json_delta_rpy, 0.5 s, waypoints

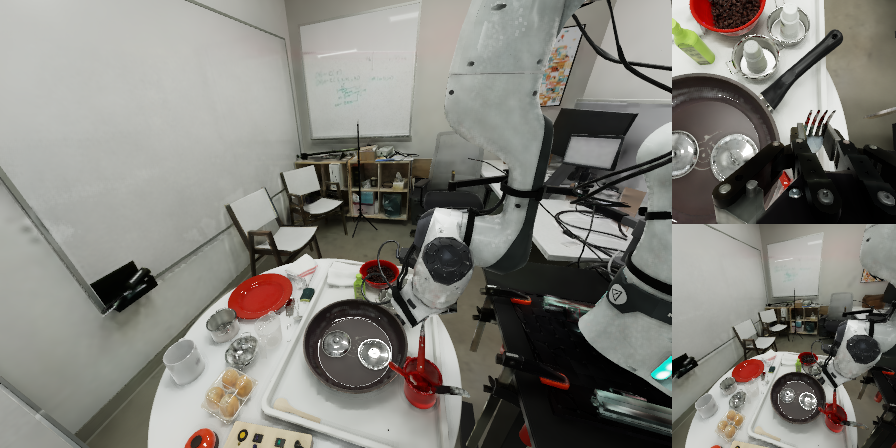R 356 -63 181, 3 -51 -86, -100 -3 -2, 24. Camera 400 435 694, 31 -83 -45, -95 -31 -8

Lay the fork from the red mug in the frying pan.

{"arm": {"position": {"x": -11.1, "y": -10.3, "z": 37.3}, "rotation": {"roll": 0.6, "pitch": 1.0, "yaw": 0.1}, "grip": 0.00}}
